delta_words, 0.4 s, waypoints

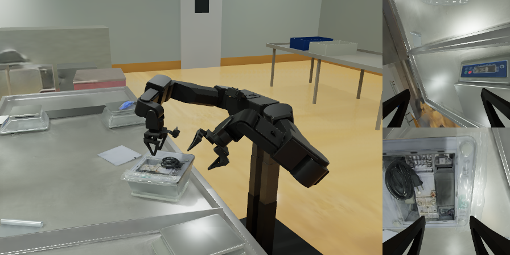R -148 614 1400, 1 100 0, -31 0 -95, 60. L 32 535 1153, -71 71 2, 71 71 -2, 99. Base. Camera 843, 0 34 94, 100 0 0

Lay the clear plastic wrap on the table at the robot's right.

R down 1 away 1 tipright 1 open 1 L right 0 tipaway 0 B518507503
